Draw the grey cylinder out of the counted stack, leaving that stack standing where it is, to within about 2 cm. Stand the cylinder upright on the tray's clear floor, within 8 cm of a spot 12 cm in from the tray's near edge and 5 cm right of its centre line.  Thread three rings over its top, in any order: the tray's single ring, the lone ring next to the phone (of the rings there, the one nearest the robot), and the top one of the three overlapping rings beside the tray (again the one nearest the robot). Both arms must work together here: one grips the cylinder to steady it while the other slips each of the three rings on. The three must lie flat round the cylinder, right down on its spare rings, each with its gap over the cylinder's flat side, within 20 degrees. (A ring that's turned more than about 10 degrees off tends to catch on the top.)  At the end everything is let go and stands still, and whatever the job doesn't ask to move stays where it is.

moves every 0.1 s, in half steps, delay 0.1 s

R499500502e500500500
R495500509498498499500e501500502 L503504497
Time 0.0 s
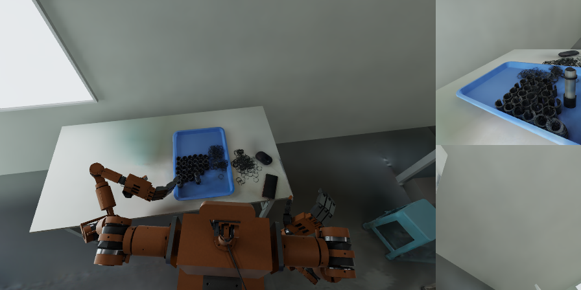C555 R613805369504537593400499504114e607803278 L402802400504535593593465509121e366788328

R491500518496496499500e501500504 L503504497
R488500528494494498500e500500506
R483502537494492500500e499500510
R479502546492490500500e498502514
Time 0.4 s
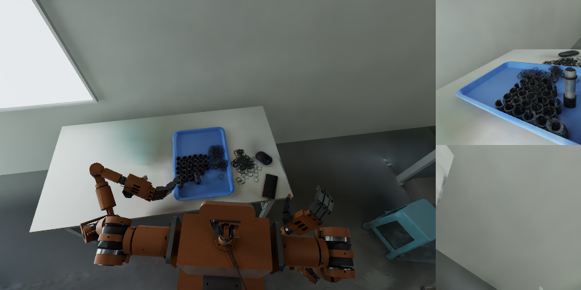C555 R612806374501540592400499502114e607803279 L402802400504535593593465509121e366788328

R474502555490490499500e498502516
R472502563488488499500e497502518
R466504569488486499500e496502520
R461504572487484496500e496500522
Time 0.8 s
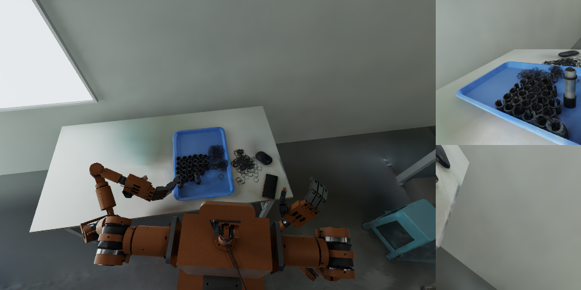C555 R607807386494547588400499494114e606804283 L402802400504535593593465509121e366788328

R455502577485482496500e496500522
R450502579485482496500e497500524
R443504584483480495500e496500530
R438502584483478495500e496500530
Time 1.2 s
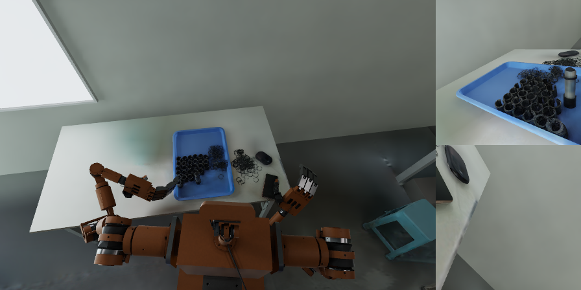C555 R597809402484557581402499481114e605804287 L403802400504535593593465509121e366788328

R433502583483478493500e494498529
R427502581481478493500e493498531
R423500580482476491500e495498532
R420498577482472491500e495496532
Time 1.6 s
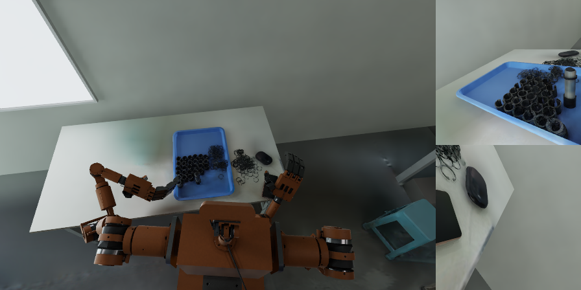C555 R583810420475568569406500466114e604803294 L403802400504535593593465509121e366788328

R415498573480472488500e495496532
R410498566481472486500e494494536
R408498561482470484500e493494538
R407496555484470485500e493492538
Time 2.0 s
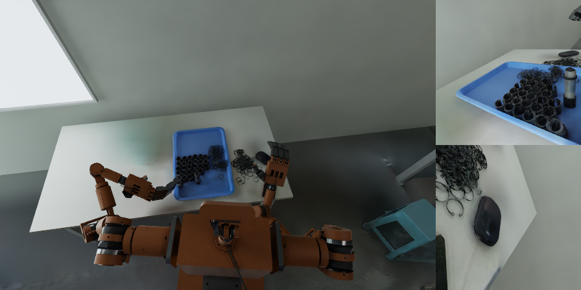C555 R565810435468579552415500447114e602802301 L403802400504535593593465509121e366788328

R408494546484470483500e493492538
R406494538483470480500e493490538
R408494530483468479500e493490538
R409494522485468479500e491488537
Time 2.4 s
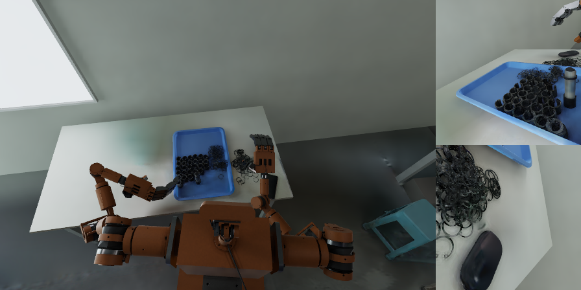C555 R546810444468589534429501430114e601801309 L403802400504535593593465509121e366788328

R415494515488468478500e491488537
R417494505488468476500e493486538
R423496499489468474500e494486536
R427494492489468474500e492486535
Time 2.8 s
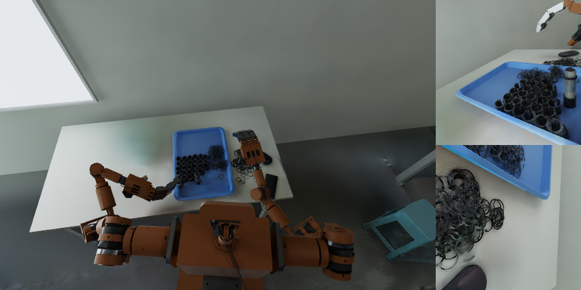C555 R528809447477596517448503415114e599798316 L403802400504535593593465509121e366788328

R437496486489468472500e492484535
R443494480491468474500e495484534
R451496474491468473500e495484534
R459498469491470473500e493482531
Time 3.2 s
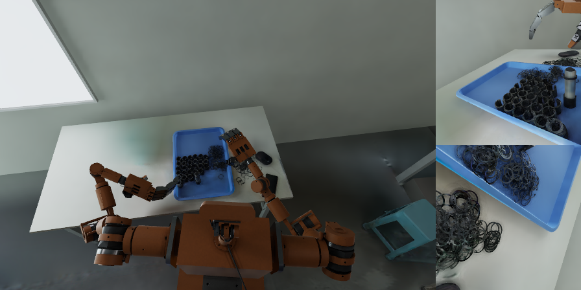C555 R515808443492600506469503405114e597795324 L403802400504535593593465509121e366788328

R468498468494470471500e493482531
R478498467496470470500e494482529
R483496464496472472500e494482529
R490496462496474472500e494482527
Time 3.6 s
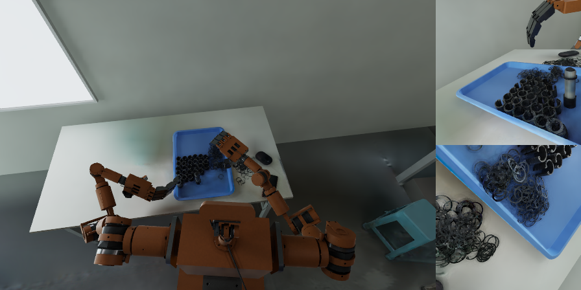C555 R509808436511599500491501400114e595791330 L403802400504535593593465509121e366788328

R496498462496474472500e494482527
R504498464498474472500e495482526
R508496465499476475500e495482524
R514496466499478475500e496482522
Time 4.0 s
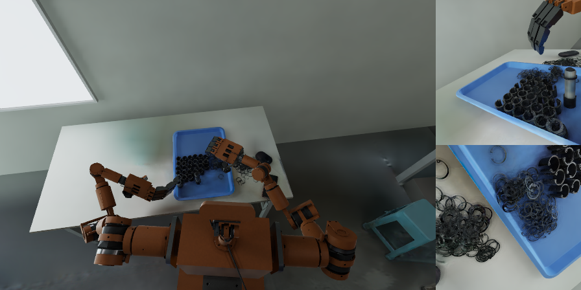C555 R508807428529596500510497401114e594787336 L403802400504535593593465509121e366788328

R518498468499478475500e496482522
R521496471498480477500e494482521
R522494473498482479500e495484519
R524494476500482479500e495484517
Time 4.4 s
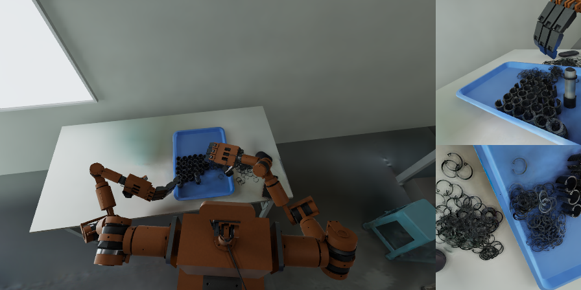C555 R511806421544590504524492403114e593784340 L403802400504535593593465509121e366788328

R525496478502484480500e498486516
R524496480501486482500e499488512
R523496484501488484500e497488512
R522496488500490485500e497490510
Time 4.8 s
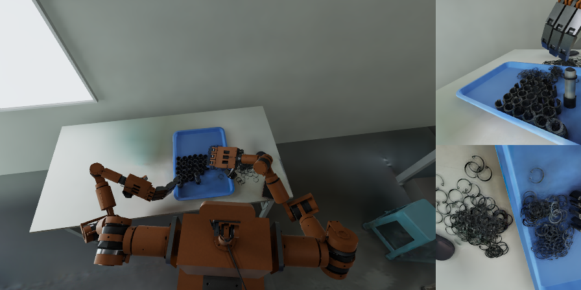C555 R515805416554584508534487407114e592781343 L403802400504535593593465509121e366788328

R519496491501492490500e500492508
R515496492502492492500e500494506
R512498495502494492500e501496504
R509500498502498494500e499496504
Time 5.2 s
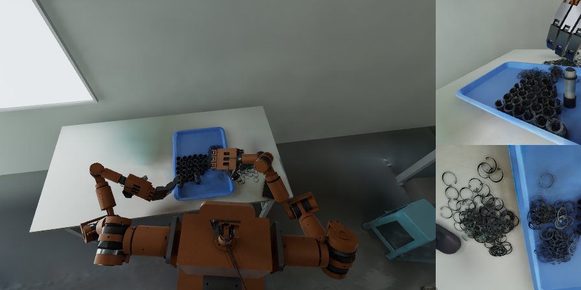C555 R518804414559580512538485409114e591780344 L403802400504535593593465509121e366788328

R506502502e500500500
R504502501
R503502503
R503502503
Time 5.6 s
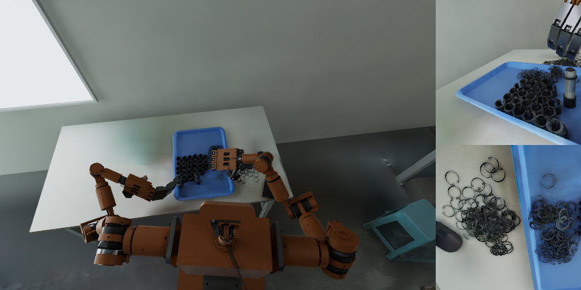C555 R519803413560579512539485409114e591780344 L403802400504535593593465509121e366788328

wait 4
R503510503502498501500
R507522504504498501500
R511528505504498499500
R510528503504496499500
R507524504
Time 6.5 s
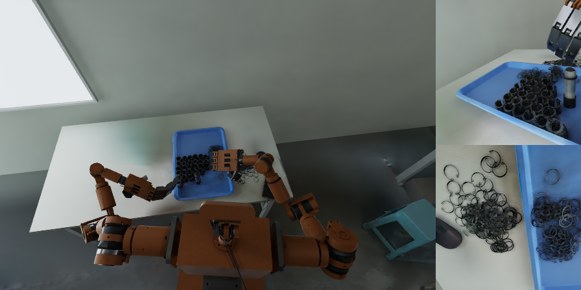C555 R520807415560578517541488409114e593781343 L403802400504535593593465509121e366788328

R508522502502498501500
R507518504
R506516502502498501494
R503514503504498501494
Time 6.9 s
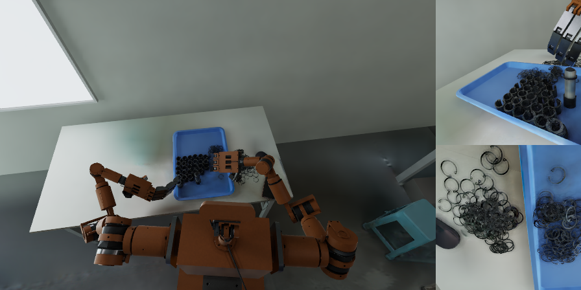C555 R522811416559578519542490410110e594783341 L403802400504535593593465509121e366788328

R506516502
R504514501
R504512501502500499500
R503510503
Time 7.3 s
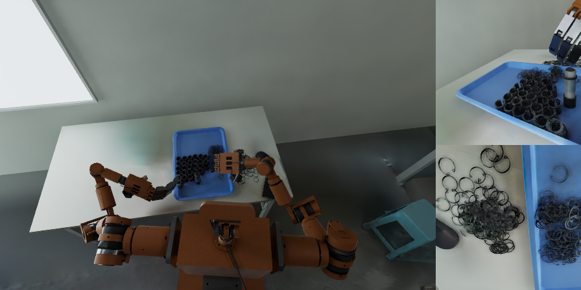C555 R523814416559578521543492410108e596784340 L403802400504535593593465509121e366788328

R504510501
R504508501502498501500
R504508501
R502508501
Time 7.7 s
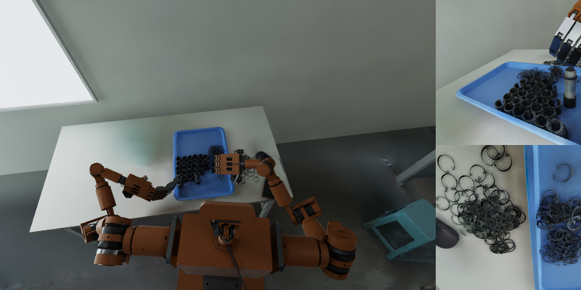C555 R523816417559577523543493410108e596785339 L403802400504535593593465509121e366788328

R501506502
R502506501
R502506501
R502506501502498501500
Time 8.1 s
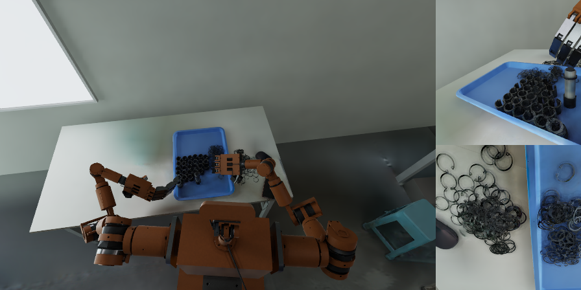C555 R524817417559577523543493410108e597785339 L403802400504535593593465509121e366788328

R502504501
R502504501
R501504502
R502504501
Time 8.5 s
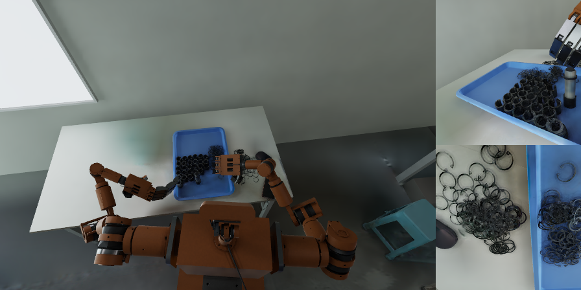C555 R524818417559577524544494411108e597786338 L403802400504535593593465509121e366788328

R502506501
R500506500502500501500
R500504500
R502504501
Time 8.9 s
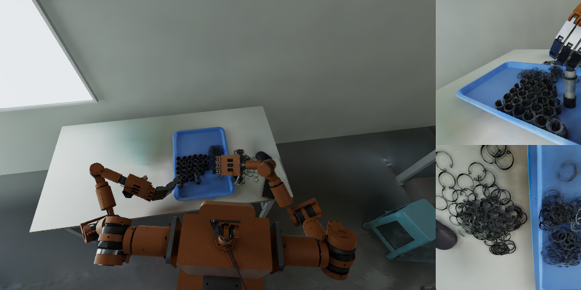C555 R525819417559577524544495410108e597786338 L403802400504535593593465509121e366788328

hold
hold
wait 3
R501508496
R502516494
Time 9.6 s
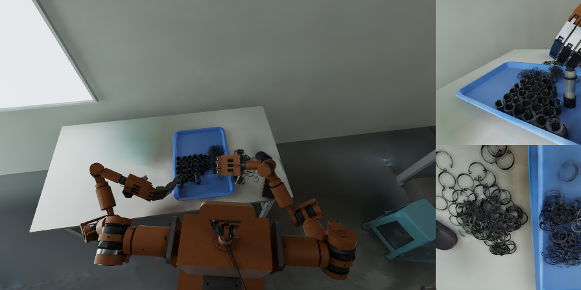C555 R525820417559577524544495410108e598786338 L403802400504535593593465509121e366788328

R502518494
R502514494
R502512494
R502512494
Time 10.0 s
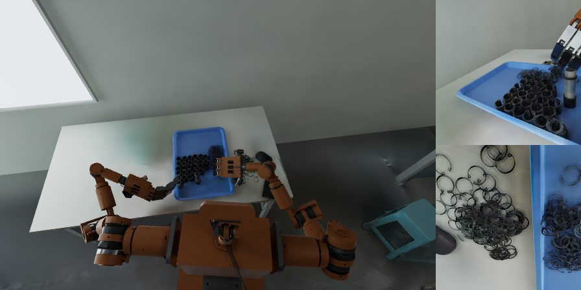C555 R525823416559577524544495410108e598788336 L403802400504535593593465509121e366788328

R499510496
R499510496
R501508496
R501508496
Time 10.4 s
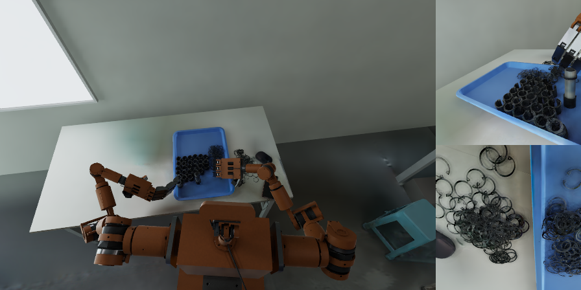C555 R525825415559577524544495410108e598789335 L403802400504535593593465509121e366788328

R501508498
R501506498
R501506498
R501506498
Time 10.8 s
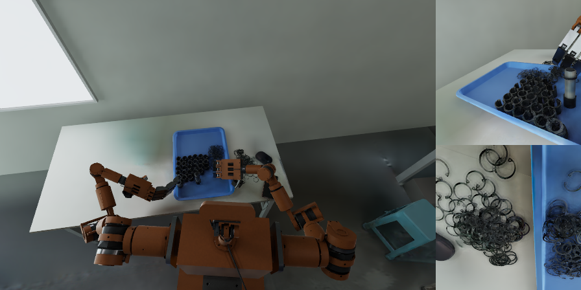C555 R525826415559577524544495410108e599789334 L403802400504535593593465509121e366788328

R501504498
R501504498
R501504498
R501504498
